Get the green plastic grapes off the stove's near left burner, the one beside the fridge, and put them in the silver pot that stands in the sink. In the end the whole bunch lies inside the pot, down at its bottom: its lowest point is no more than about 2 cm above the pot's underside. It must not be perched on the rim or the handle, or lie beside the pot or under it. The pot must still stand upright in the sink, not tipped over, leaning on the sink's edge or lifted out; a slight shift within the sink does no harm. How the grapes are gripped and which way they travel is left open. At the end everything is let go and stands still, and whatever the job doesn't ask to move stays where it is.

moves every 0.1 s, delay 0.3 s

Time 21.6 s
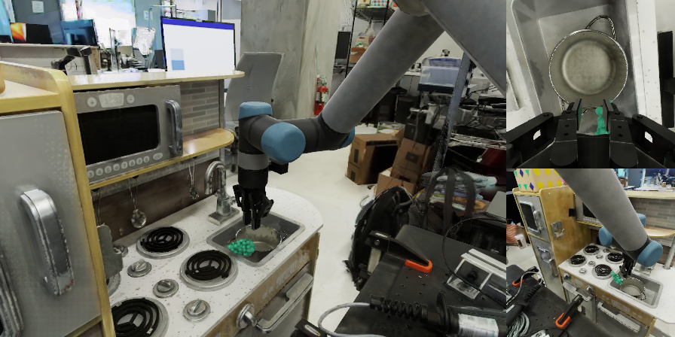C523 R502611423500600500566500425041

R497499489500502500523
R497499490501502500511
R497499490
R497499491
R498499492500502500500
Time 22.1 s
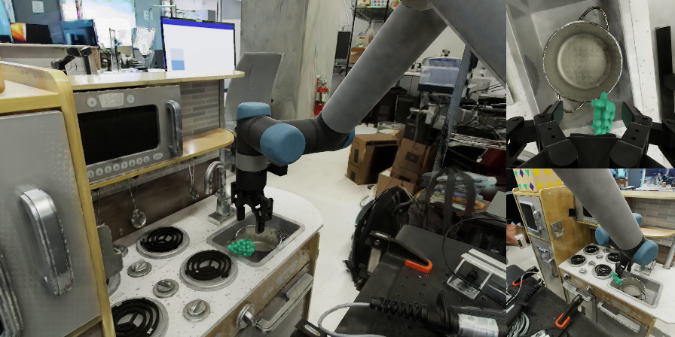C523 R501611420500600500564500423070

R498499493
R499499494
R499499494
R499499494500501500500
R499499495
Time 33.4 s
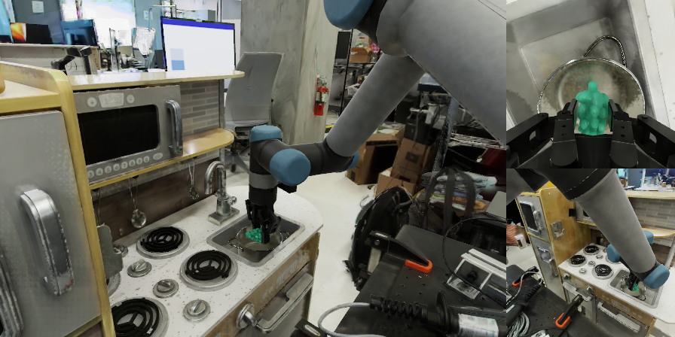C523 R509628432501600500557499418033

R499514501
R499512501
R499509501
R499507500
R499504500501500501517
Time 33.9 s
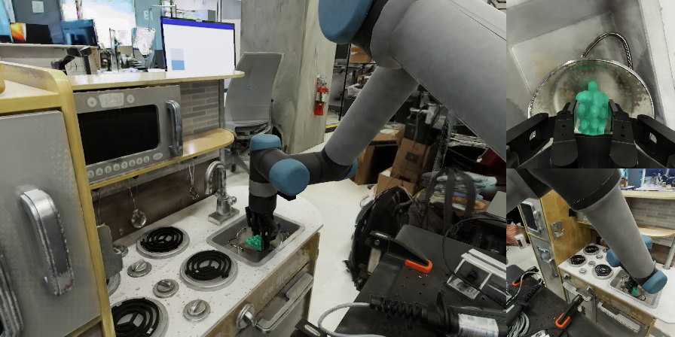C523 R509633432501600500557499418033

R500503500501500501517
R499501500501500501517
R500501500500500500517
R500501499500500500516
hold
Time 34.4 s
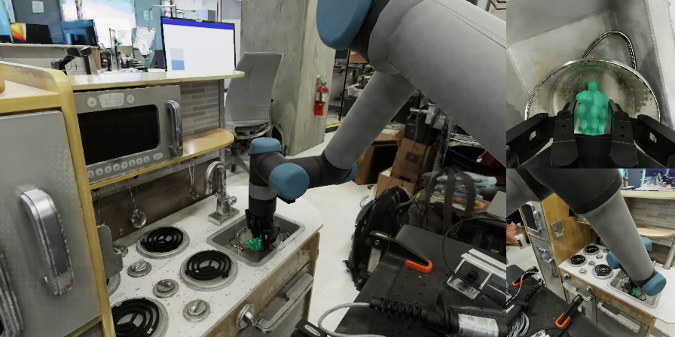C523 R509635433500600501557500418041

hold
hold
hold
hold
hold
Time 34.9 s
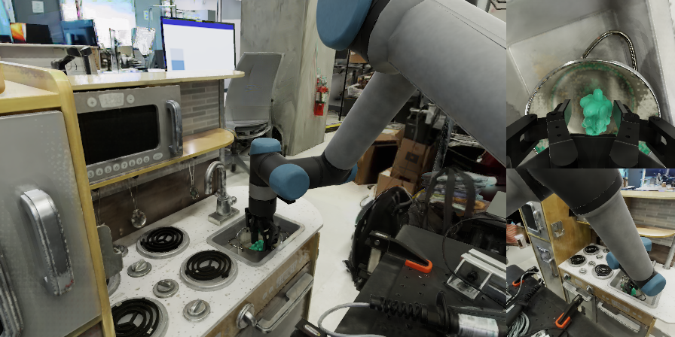C523 R509635432500600500557500418050

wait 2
R500496500
R500492500
R500480500
R499468501
R499451501
R499439502
R502431499500500500535
R505426497500500500535
R509429494501500500535
R513433491501500500535
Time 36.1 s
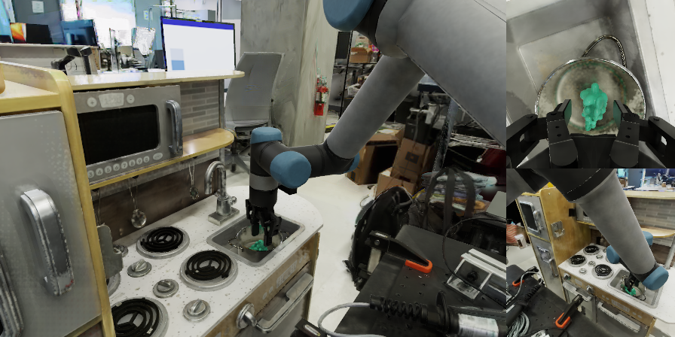C523 R509624432500600500557500418050

R514444491501500500525
R514453491501500500510
R510467494
R507477497
R504485499
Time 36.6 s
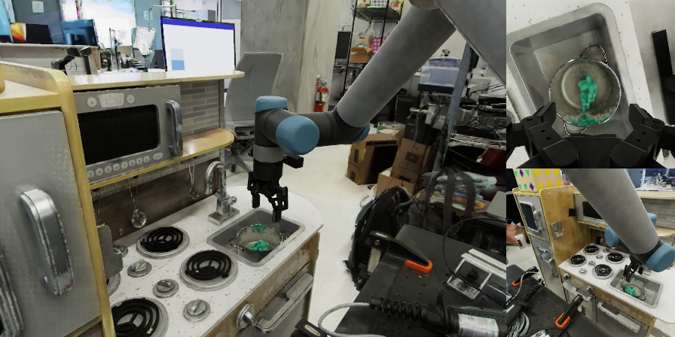C523 R513605429500600500557500418085

R503490501
R502493501
R501494502
R501495502
R501497501
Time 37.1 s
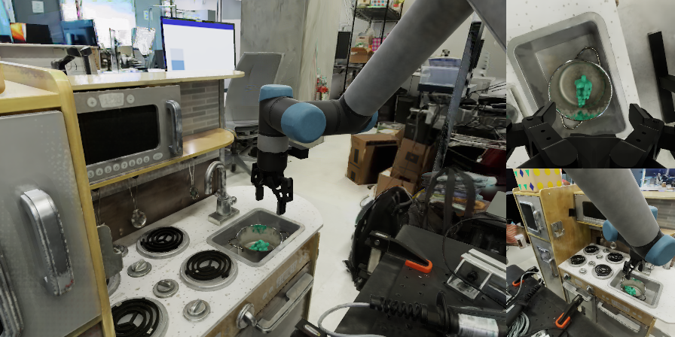C523 R514601428500600500557500418085

R500498501
hold
hold
hold
hold
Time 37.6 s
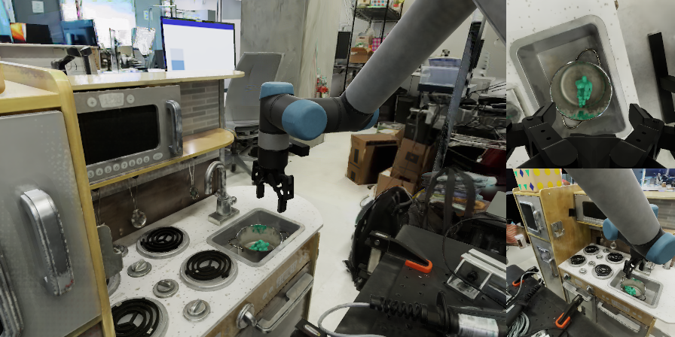C523 R514600429500600501557500418085

hold
hold
hold
hold
hold
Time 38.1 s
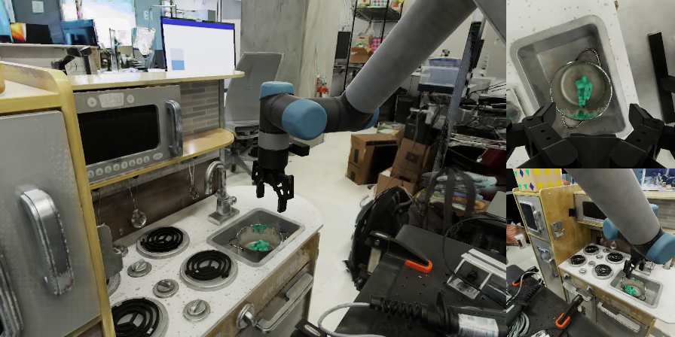C523 R514600429500600501557500418085

hold
hold
hold
hold
hold
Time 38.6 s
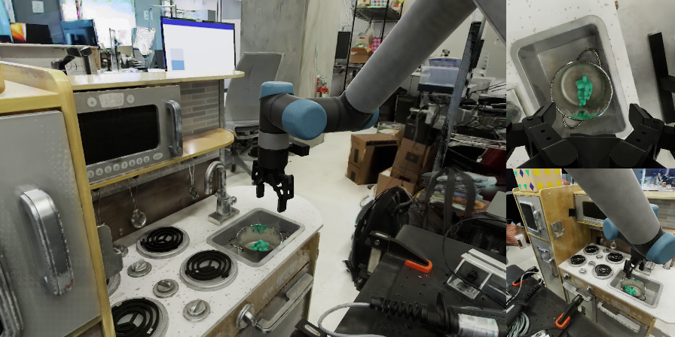C523 R514600429500600501557501418085

done
